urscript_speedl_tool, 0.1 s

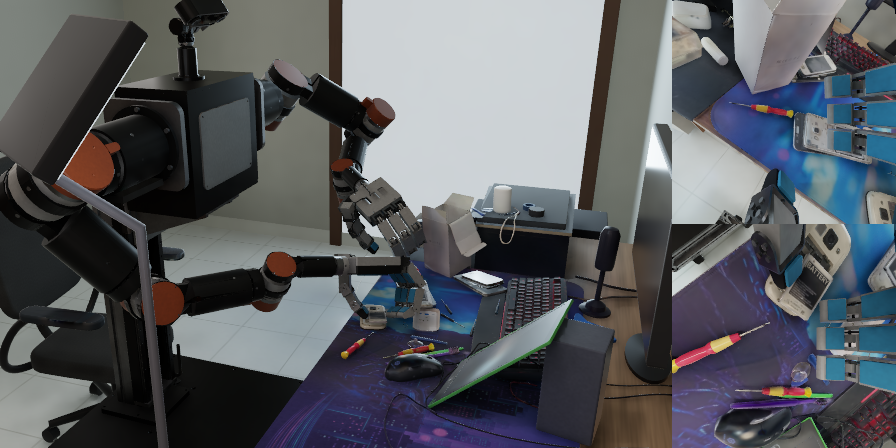R 98 725 1382, 7 95 -29, -99 10 8, 31, tips -99 -63 137, -100 -112 136, -70 -122 129, -44 -138 126. L 130 663 1622, 37 90 24, 76 -14 -64, 57, tips -101 59 139, -109 131 141, -82 147 140, -51 156 134. Camera 754, 0 34 94, 100 0 0

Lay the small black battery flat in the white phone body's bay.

speedl(in_tool([0.004, 0.007, 0.002, 0.03, 0.05, 0.01]), a=5) # right
rq_move(198) # right
set_thumb([0.000, 0.000, 0.000]) # right
set_index([0.000, 0.000, 0.000]) # right
set_middle([0.000, 0.000, 0.000]) # right
set_ring([0.000, 0.000, 0.000]) # right
speedl(in_tool([0.000, 0.000, 0.000, 0.00, 0.00, 0.00]), a=5) # left
rq_move(153) # left
set_thumb([0.000, 0.000, 0.000]) # left
set_index([0.000, 0.000, 0.000]) # left
set_middle([0.000, 0.000, 0.000]) # left
set_ring([0.000, 0.000, 0.000]) # left
